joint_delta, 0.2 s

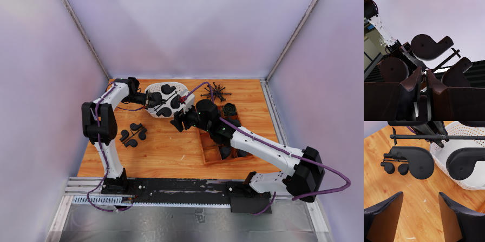R joints 51 78 59 0 -4 3, 262 43 253, 53 78 -32, 81 -58 -8, 54. L joints -4 116 94 -69 78 -63, 355 108 245, -8 -97 -21, 90 -16 41, 4. Camera -110 -2 853, 51 3 -86, 2 -100 -2

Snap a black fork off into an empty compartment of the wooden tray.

R506556528526513508501 L500500500500499500496
